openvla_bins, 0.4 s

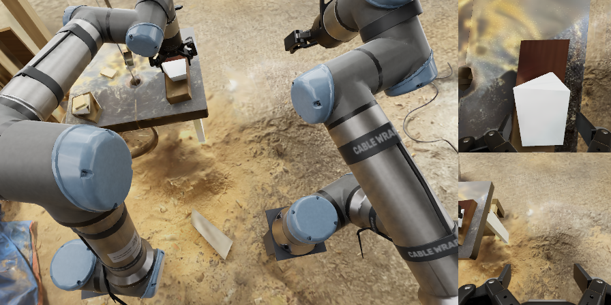R 195 -259 688, -9 -7 99, 98 -16 8, 87. L -176 -284 930, 0 35 94, 96 -28 10, 87. Camera 1455, 0 -40 -92

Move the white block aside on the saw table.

128 128 128 128 128 128 254 128 129 132 128 128 128 254
